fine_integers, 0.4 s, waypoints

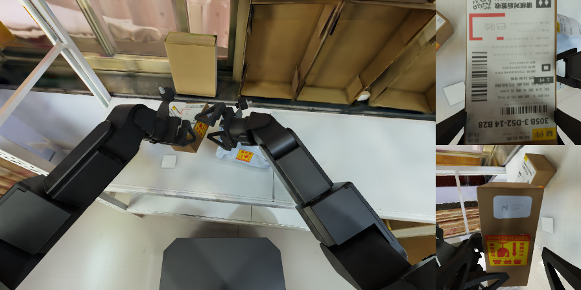R 539 58 196, 32 87 -37, -13 -35 -93, 83. L 511 122 185, 26 -46 -85, -32 -87 38, 72. Base. Camera 218 24 651, 50 0 -87, -1 -100 0
53910,5755,19557,-19290,3391,-2305,8263,51144,12206,18453,26370,-3585,4536,7200,0,0,0

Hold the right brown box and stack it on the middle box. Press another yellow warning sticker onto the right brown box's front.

52468,3657,21843,-18259,1664,-3115,8422,52220,12781,18782,25995,-5412,4804,5474,0,0,4
